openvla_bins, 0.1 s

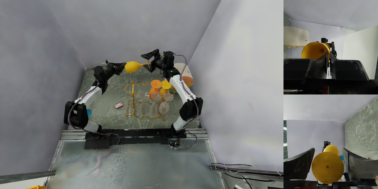R 20 -247 815, -69 -54 49, 18 52 83, 87. L -123 -218 794, 65 -71 27, -24 -53 -81, 4. Camera 961, 4 -52 -85

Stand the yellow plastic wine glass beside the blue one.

128 128 128 128 128 128 255 128 128 128 128 128 128 0
